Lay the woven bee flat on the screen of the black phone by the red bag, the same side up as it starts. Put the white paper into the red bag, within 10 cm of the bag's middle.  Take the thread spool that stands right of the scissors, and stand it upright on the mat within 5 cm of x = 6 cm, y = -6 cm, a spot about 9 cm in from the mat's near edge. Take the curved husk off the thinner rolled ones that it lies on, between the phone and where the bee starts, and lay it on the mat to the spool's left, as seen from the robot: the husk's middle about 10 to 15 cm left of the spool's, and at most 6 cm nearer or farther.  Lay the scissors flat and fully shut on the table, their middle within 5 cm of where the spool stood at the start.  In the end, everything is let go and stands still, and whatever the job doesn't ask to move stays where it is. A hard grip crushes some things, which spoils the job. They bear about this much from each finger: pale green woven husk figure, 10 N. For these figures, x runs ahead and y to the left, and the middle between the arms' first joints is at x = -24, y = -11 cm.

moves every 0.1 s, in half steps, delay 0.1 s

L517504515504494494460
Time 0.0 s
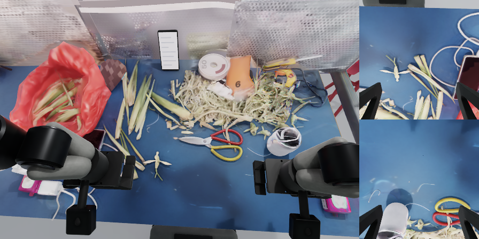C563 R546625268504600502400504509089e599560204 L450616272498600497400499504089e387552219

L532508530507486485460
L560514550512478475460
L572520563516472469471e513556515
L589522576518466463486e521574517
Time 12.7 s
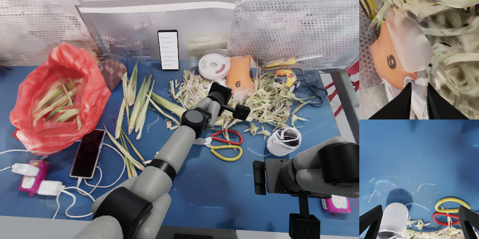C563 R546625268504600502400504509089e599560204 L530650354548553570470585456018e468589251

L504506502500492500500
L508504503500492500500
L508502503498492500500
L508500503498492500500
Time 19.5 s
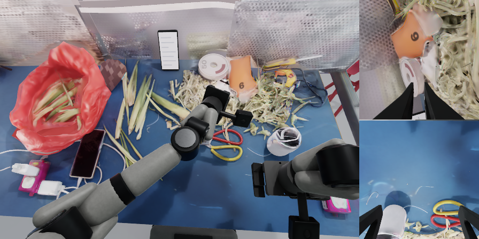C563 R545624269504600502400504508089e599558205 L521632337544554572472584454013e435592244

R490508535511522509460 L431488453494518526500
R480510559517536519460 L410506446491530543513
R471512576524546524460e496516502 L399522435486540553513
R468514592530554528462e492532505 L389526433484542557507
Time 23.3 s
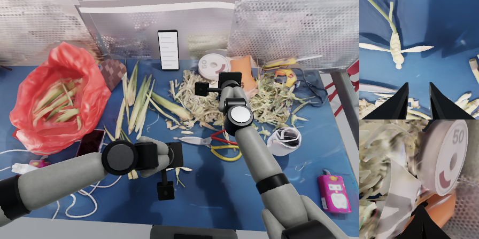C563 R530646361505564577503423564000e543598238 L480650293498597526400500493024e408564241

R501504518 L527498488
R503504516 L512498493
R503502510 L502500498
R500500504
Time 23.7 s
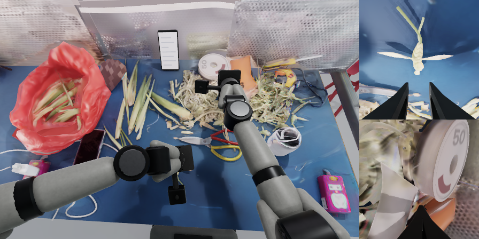C563 R530647364505564577503423564000e541595241 L484650292498597526400500491024e409566242

R500500502
hold
hold
hold
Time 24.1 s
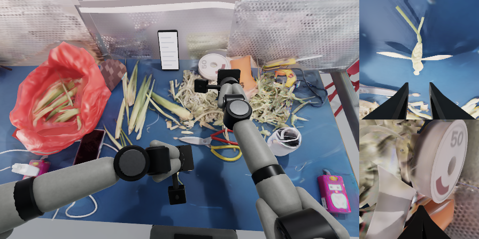C563 R529647364505564577504423564000e540595242 L484650292498597526400500491024e410566242

hold
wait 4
R500506500 L500514502
R500512502 L502530502500502500500
R500514500 L500538502
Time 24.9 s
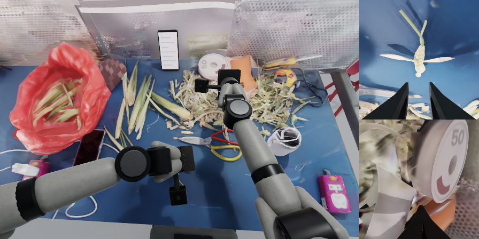C563 R530648365505564577504423564000e540594242 L485652292498597525400500491024e410567242

R498512502 L498536502
R500506502 L500528502
L498524502
L496516504
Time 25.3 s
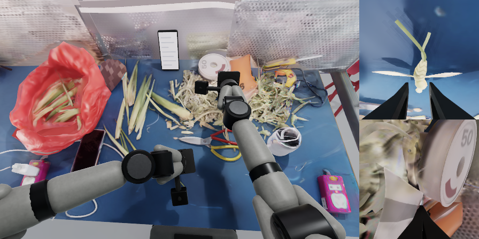C563 R530650365505564577504423564000e539593243 L485658292498597525400500490024e412571242

L496508504
L498502504502504500486
L498500504502504500486
L496500502500502502493
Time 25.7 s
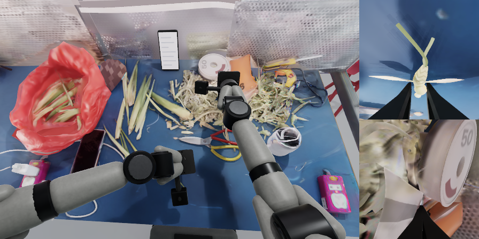C563 R530650365505564577504423564000e539593243 L485659292498597525400501491014e412571242

L494502502
L496500502
hold
R498500494 L498482502
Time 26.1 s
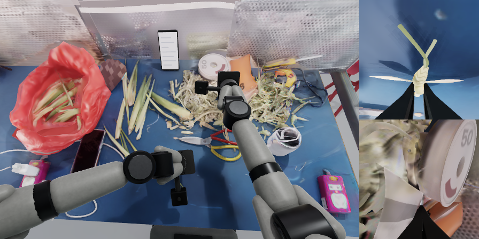C563 R530650365505564577504423564000e539593243 L485659292498597525400500492010e412571242

R495500488 L498464500
R497506482 L500450502
R498520474 L498450506
R500522474494502500500 L495470508
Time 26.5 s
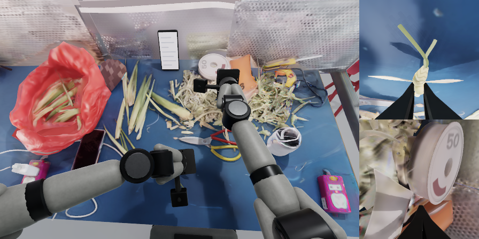C563 R529647364505562578504422562000e540595241 L485653291498597524400500493010e411569242

R497514478 L497486508
R497510486 L496494502
R499510490 L498494502
R501512492 L498496502
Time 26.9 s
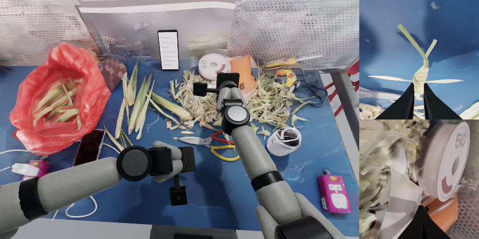C563 R529648362506563578504422563000e541598239 L485651291498597525400500493010e410567242

R498510494 L500496502
R498510494 L500496502
R498510494 L500496502
R498510494
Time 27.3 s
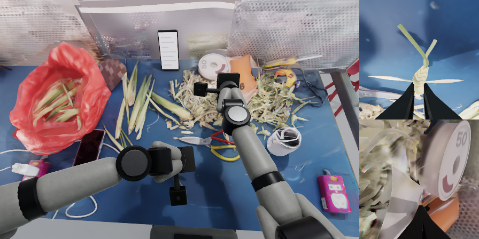C563 R529648362506563577504423563000e541598239 L485651291498597525400500492010e410567242

R500506496
hold
hold
hold
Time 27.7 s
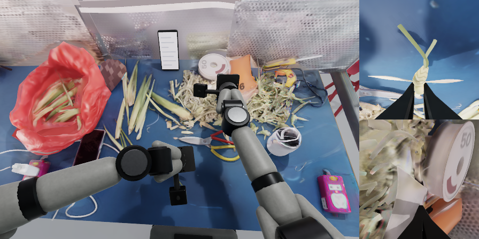C563 R529649361506564577504423564000e541598239 L485650292498597525400500492010e409566242

hold
R500494506 L478496501
R501486512 L456490505
R501488520 L422484509
R500490528 L402480509
R499494522 L380478510502496500500
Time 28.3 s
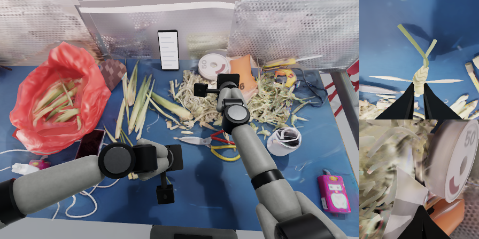C563 R529650362506565575504424565000e541596240 L474648292498597525400500493010e404561239

R497496514 L370478511
R499500510 L366482509500488502500
R499506508 L366486509498480502500
R498504500 L368498507498472500500
